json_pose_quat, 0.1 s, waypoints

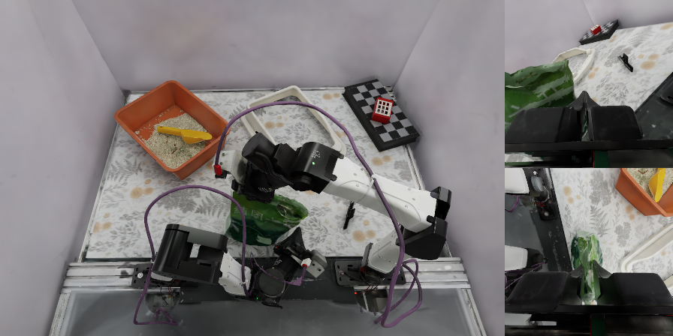R 145 49 264, 17 61 -78, 98 -17 8, 12. L 90 -89 130, 83 -56 3, -47 -73 -50, 0. Camera -178 34 940, 51 1 -86, -1 -100 -1
{"right": {"position": [0.145, 0.049, 0.264], "rotation": [0.184, -0.712, -0.618, -0.277], "gripper": 0.012}, "left": {"position": [0.090, -0.089, 0.130], "rotation": [0.024, 0.590, -0.368, 0.719], "gripper": 0.000}}

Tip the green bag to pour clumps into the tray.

{"right": {"position": [0.168, 0.068, 0.267], "rotation": [0.182, -0.686, -0.621, -0.333], "gripper": 0.000}, "left": {"position": [0.090, -0.088, 0.124], "rotation": [0.007, 0.585, -0.385, 0.714]}}
